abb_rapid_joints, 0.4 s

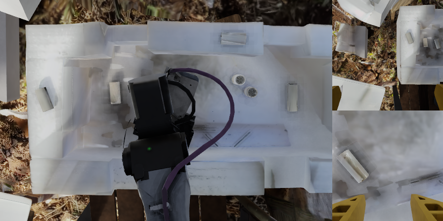R joints 11 111 66 -38 3 30, 353 -88 76, 13 -3 -99, -33 -94 -2, 42. L joints 14 77 98 -83 5 12, 275 201 389, 48 2 -88, 1 -100 -1, 93. Camera 442 -113 869, -10 3 -99, 0 -100 -3
T_ROB_R: MoveAbsJ [11.0,111.1,66.1,-38.3,3.0,30.3], vmax, fine, tool0;
T_ROB_R: g_MoveTo 41.6;
T_ROB_L: MoveAbsJ [13.7,77.3,98.5,-83.1,5.4,11.8], vmax, fine, tool0;
T_ROB_L: g_MoveTo 93.0;

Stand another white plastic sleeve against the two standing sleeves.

T_ROB_R: MoveAbsJ [14.7,111.1,60.7,-25.0,3.8,14.6], vmax, fine, tool0;
T_ROB_R: g_MoveTo 42.3;
